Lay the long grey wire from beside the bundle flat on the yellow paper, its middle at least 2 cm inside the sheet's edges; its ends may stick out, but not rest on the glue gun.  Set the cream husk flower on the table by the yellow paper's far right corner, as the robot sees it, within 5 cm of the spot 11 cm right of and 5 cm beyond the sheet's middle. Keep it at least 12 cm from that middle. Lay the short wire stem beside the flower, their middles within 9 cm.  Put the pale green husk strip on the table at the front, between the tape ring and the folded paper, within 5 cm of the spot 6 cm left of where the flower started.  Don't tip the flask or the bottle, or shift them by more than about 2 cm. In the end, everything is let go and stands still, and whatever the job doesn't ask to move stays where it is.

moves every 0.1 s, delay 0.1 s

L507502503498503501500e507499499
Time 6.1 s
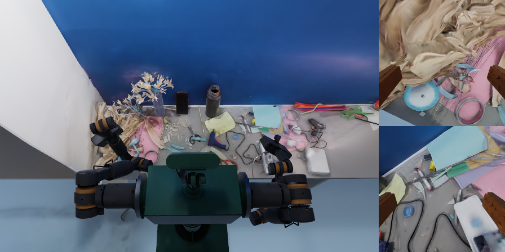C560 R612783392501560580586540469072e603806296 L397781394498595531578482560072e427783358

L525504512495510503500e525494497
L545506518492518505500e543489493
L555505519490522506500e550484490
L552502517492521506500e545482490
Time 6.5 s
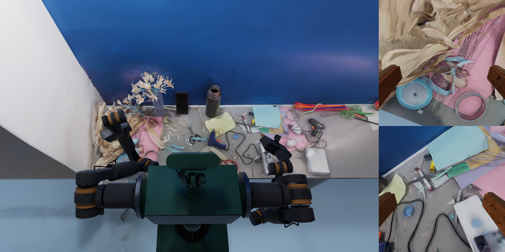C560 R612783392501560580586540469072e603806296 L410784399497598521589493546072e437781356

L536499511496515504500e530487492
L515498504499506502500e512495497
L504498501
L501498501
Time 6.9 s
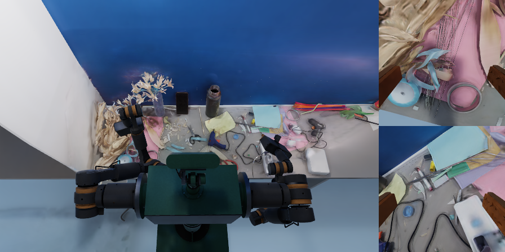C560 R612783392501560580586540469072e603806296 L422784403494599515596501530072e449776353

L500498502
L500498501
L500498501
hold
L502503504499502500500e498501501
L506513511497507500500e493505500
L510526517494512501500e487510499
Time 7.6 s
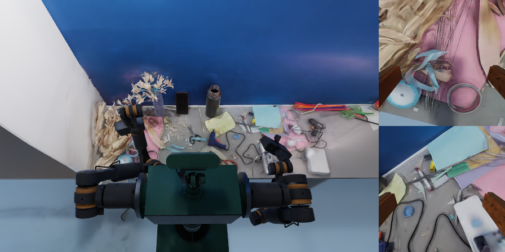C560 R612783392501560580586540469072e603806296 L423786404495599515597501526072e448777353

L513537517492514500500e483513498
L514542512490513498500e482513497
L512538506491510498500e485510498
L507525502494506498500e490507498
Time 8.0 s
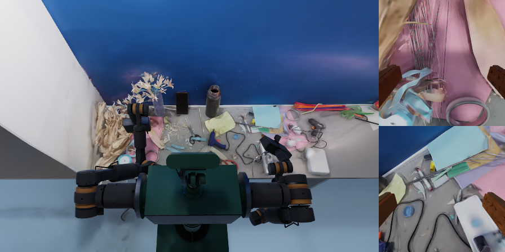C560 R612783392501560580586540469072e603806296 L429801411499600504600501506072e442781353

L502509500498502499500e496502500
hold
hold
hold
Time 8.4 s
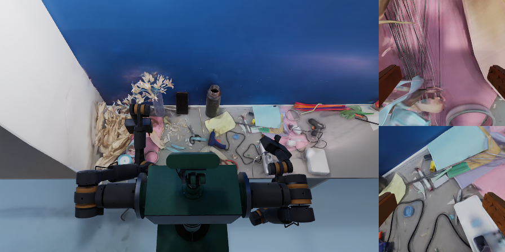C560 R612783392501560580586540469072e603806296 L430806411500600500600500503072e439783352

hold
L499504501500500500460
L498507502500500500460
L498508501500500500460
L499507501500500500460
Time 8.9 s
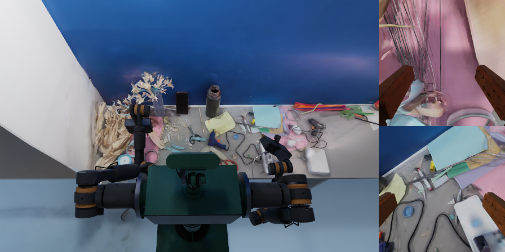C560 R612783392501560580586540469072e603806296 L430807412500600500600500503045e439783352

L499505501499500500469
L499504501499500500481
L499505501500500500492
L499505501
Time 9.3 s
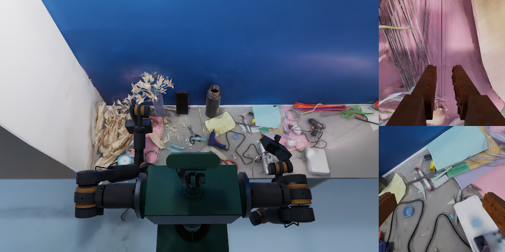C560 R612783392501560580586540469072e603806296 L430810412500600499600500502011e438784351

L498504500
L499504500
L499504501
L499503501
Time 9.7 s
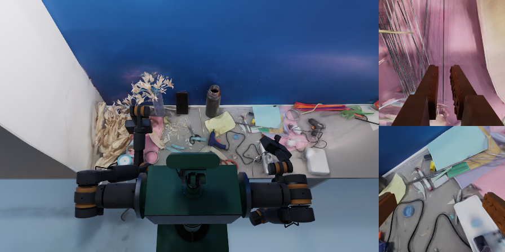C560 R612783392501560580586540469072e603806296 L429811412500600500600500503009e438785351

L499503500
L500503500
L500502500
L500502500
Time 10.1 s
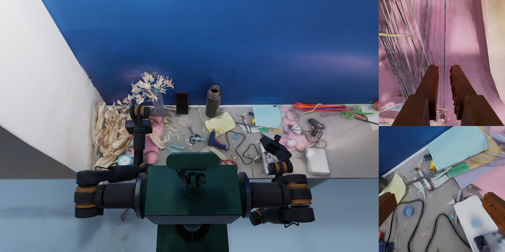C560 R612783392501560580586540469072e603806296 L429813413500600500600500502009e437785350

L500502500
L500502500
L500503500
hold
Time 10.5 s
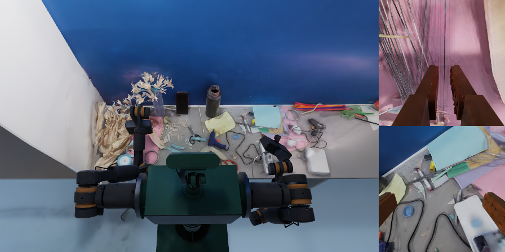C560 R612783392501560580586540469072e603806296 L429813413500600500600500502009e437785350

L500501500
L500502500
L500503500
L500502500
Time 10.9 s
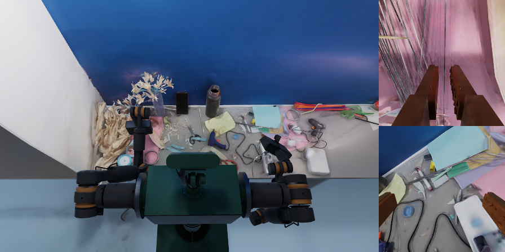C560 R612783392501560580586540469072e603806296 L429814413500600500600500502009e437786350

L500502500
hold
hold
hold
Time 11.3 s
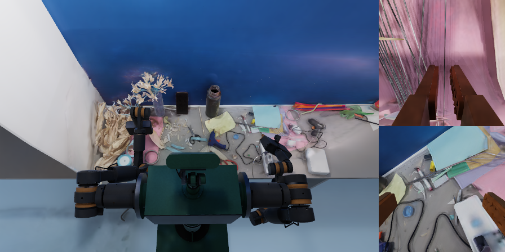C560 R612783392501560580586540469072e603806296 L429815413500600500600500502009e437786349

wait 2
L499501500
L499502500
L500502499
L500502499
L500502500
L499502500
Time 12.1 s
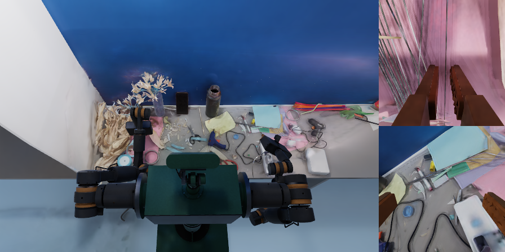C560 R612783392501560580586540469072e603806296 L429816413500600499600500503009e437786349

hold
hold
hold
hold
L500501500
L500502500
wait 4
L500501500500500500491
L500501500500500500491
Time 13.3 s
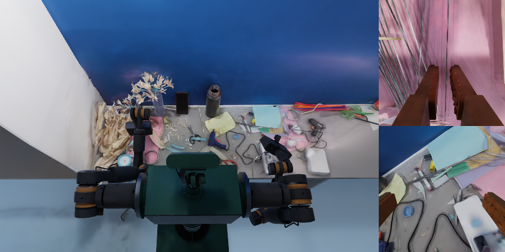C560 R612783392501560580586540469072e603806296 L429816413500600500600500502005e437787349

hold
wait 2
L500496500
L500491500
L506492501
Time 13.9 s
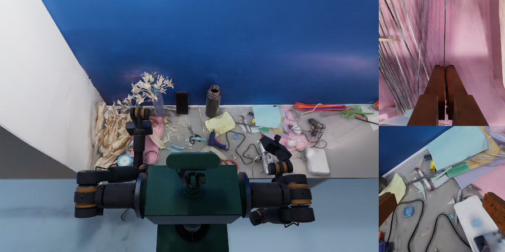C560 R612783392501560580586540469072e603806296 L429816412500600499600500502001e437786349

L511495502
L508491501
L503487500
L502486501
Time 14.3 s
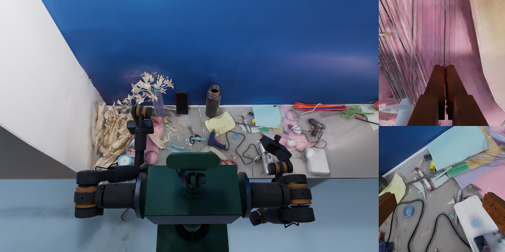C560 R612783392501560580586540469072e603806296 L431813413500600499600500503001e439785350

L501492501
L504495498
L507493494
L509492492
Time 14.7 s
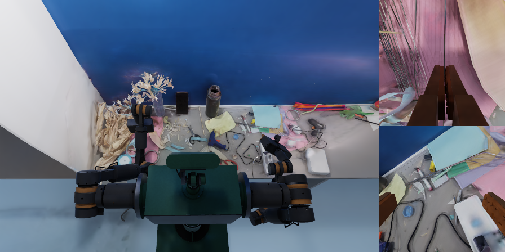C560 R612783392501560580586540469072e603806296 L432808412500600499600500503001e440783352

L509492492
L505496496
L505496496
L507493494
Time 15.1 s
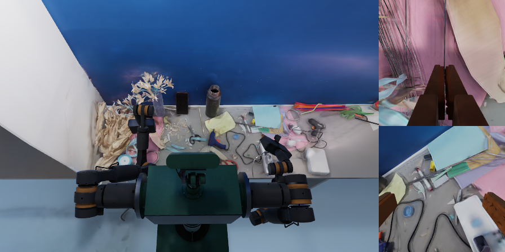C560 R612783392501560580586540469072e603806296 L435805410500600500600500502001e443782351

L509492493
L509492493
L505496496
hold
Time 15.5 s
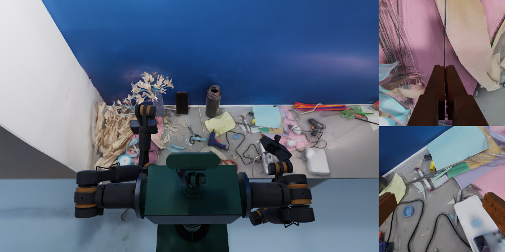C560 R612783392501560580586540469072e603806296 L439802407500600500600500502001e445782350

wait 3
L501500500e500500499
L502500501500498500500e500500500
L504499501501496500500e499501500
L505499501501495500500e499501500
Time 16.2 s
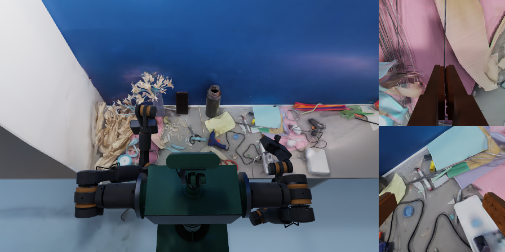C560 R612783392501560580586540469072e603806296 L439802407500600500600500505001e445782350

L507499502501494500500e499500501
L509498503501492500500e498500502
L510498502501490499500e498500502
L511498502501489499500e498500502
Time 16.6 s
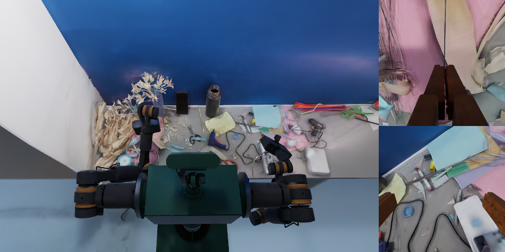C560 R612783392501560580586540469072e603806296 L443801408500600501599499517001e445782350

L512498502500489500500e498500502
L513498502500488500500e498500502
L514498502501487499500e498501502
L514498500501486499500e497501501
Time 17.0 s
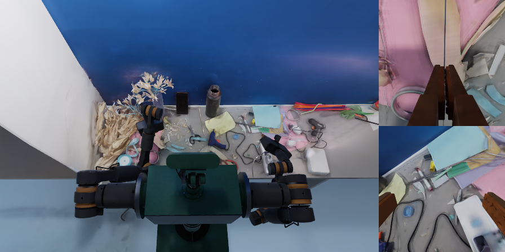C560 R612783392501560580586540469072e603806296 L449801408501600502593498535001e444782351

L515498499500485499500e497501502
L515499499500485499500e497500502
L515499499500485500500e497501502
L516500497500485500500e497501502
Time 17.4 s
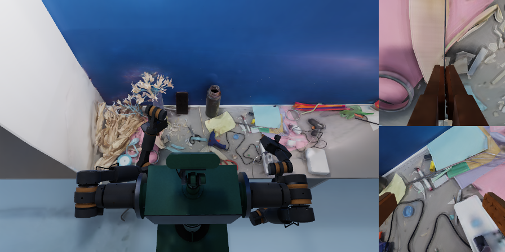C560 R612783392501560580586540469072e603806296 L455800408502600503582497557001e443782352

L515500496500485499500e498501501
L515500496499485499500e498500502
L515501495499486500500e498500502
L513501495499486500500e497501502
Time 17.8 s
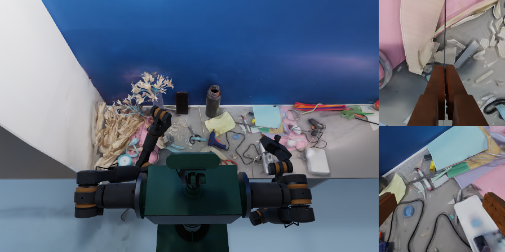C560 R612783392501560580586540469072e603806296 L462800406502600502566497575001e442782352

L513501494499486500500e497501502
L512501494499486501500e498501501
L511502493499487501500e498501501
L510502493499489500500e498501501
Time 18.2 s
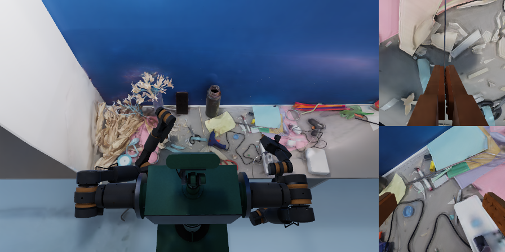C560 R612783392501560580586540469072e603806296 L468800403501600501548498588001e441782353

L509502494499490500500e498501501
L508502494499490501500e498500501
L507502495500491501500e499500501
L505502495500493501500e499501500
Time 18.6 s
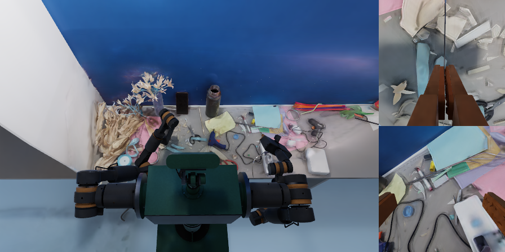C560 R612783392501560580586540469072e603806296 L472801401500600500532500595001e440783354

L504501496499495501500e499500501
L503501497499496500500e500500501
L502500499e500500500
Le500500500
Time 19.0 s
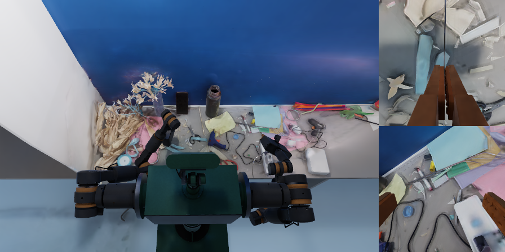C560 R612783392501560580586540469072e603806296 L473802399500600499525501597001e440783354

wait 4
R499500501e500500501
R495501502500500502500e499500502
R490503504499500505500e498500505
R484504507498500506500e497500509
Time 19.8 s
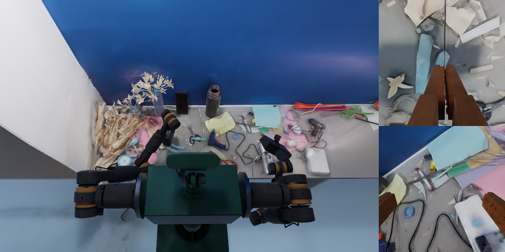C560 R611783392500561579585541468072e603806296 L473802399500600499525501597001e440783354

R479504510498500507500e496500511
R474505511497500509500e495500512
R470506512496500511500e494499514
R467506513496500512500e493499514
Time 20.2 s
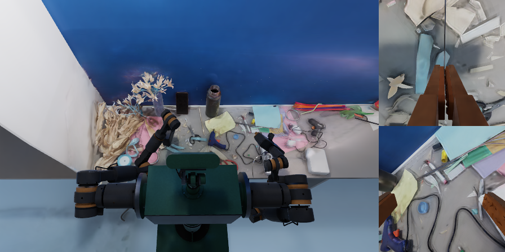C560 R601786396492564577579551466072e601806301 L473802399500600499525501597001e440783354

R463506512495501513500e492499515
R459506512493501513500e492498518
R456506512493501513500e491497520
R454505511492501514500e491497519
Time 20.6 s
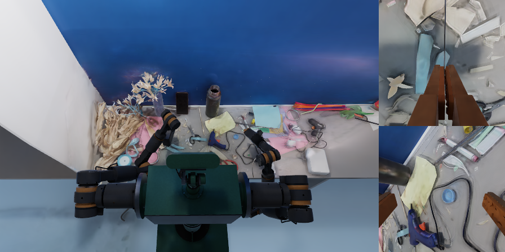C560 R585789402480568571566563459072e598805309 L473802399500600499525501597001e440783354

R452505509490501514500e490496523
R452504508490502513500e489495523
R451503506489503512500e489494523
R451503503487503511500e489492524
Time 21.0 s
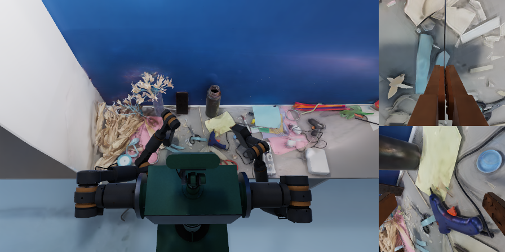C560 R564791406467572561550568447072e593803318 L473802399500600499525501597001e440783354

R451503501487503511500e488491524
R453502500486504509500e488491523
R455503497485505508500e488489525
R457502496486505507500e489489523
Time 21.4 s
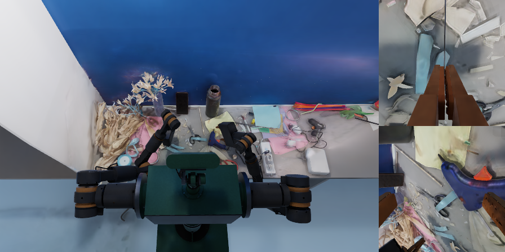C560 R543793406458578547535562430072e588800328 L473802399500600499525501597001e440783354

R459503494485506505500e488488522
R462502494485507503500e487486523
R465502493486507502500e488486522
R468502491486508501500e489486520
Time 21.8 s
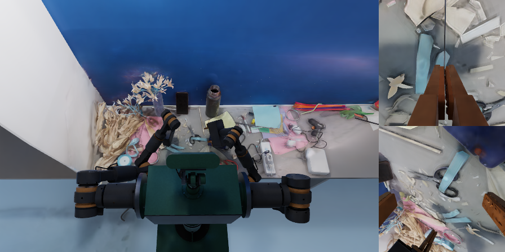C560 R525795403456584533522546414072e583794338 L473802399500600499525501597001e440783354

R472502491487508499500e488485519
R475503491488509498500e489485518
R478503491488510497500e489485517
R481502492489510497500e489485516
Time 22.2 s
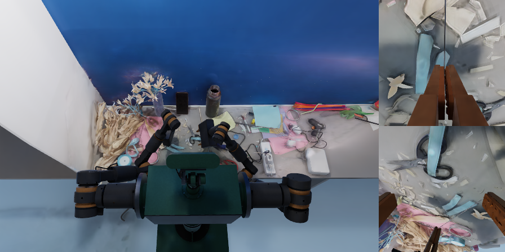C560 R513796399461590521509526404072e579788346 L473802399500600499525501597001e440783354

R484502492490510496500e490485515
R487502492491510495500e491486513
R488501494492509495500e491487512
R491501494493509496500e492488510
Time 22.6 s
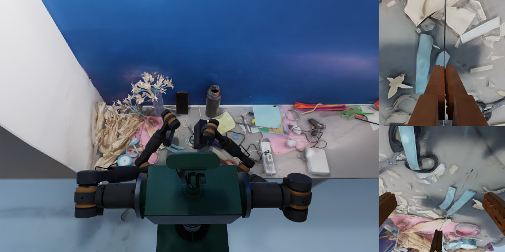C560 R507797395469594512494511401072e574782352 L473802399500600499525501597001e440783354

R493502495495509496500e494490508
R494501496496508496500e494490508
R496501496496507496500e494490507
R497501497497506496500e495492506
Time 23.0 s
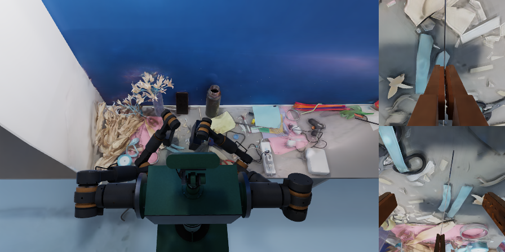C560 R504798393476597508481503402072e572778356 L473802399500600499525501597001e440783354

R497500498498505497500e496493504
R498500499498503498500e497495503
Re499497502
Re500499501
